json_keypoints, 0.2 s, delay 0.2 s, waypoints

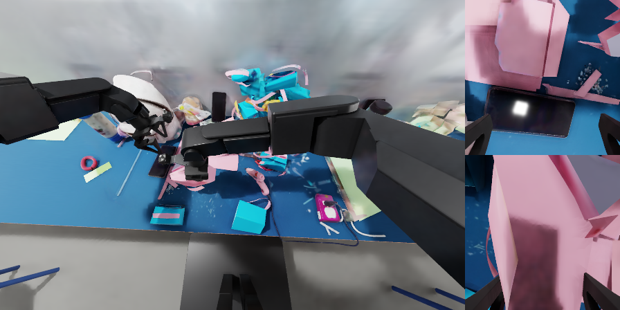R 426 142 127, -1 11 -99, 100 9 0, 62. L 538 297 139, -16 -31 -94, -97 -10 20, 90. Base. Camera 218 26 602, 50 0 -87, 1 -100 0
{"right": {"points": [427.2, 129.3, 246.5, 384.7, 138.9, 127.4, 466.8, 146.0, 127.2]}, "left": {"points": [557.3, 334.8, 251.6, 483.9, 291.9, 150.5, 591.5, 302.4, 128.2]}, "base": [0.0, 0.0, 0.000]}

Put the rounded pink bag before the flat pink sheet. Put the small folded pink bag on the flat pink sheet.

{"right": {"points": [427.5, 137.4, 224.2, 385.7, 145.5, 105.1, 465.4, 153.3, 104.5]}, "left": {"points": [510.8, 382.3, 269.4, 453.5, 328.5, 162.9, 562.6, 350.2, 151.9]}, "base": [0.0, 0.0, 0.001]}
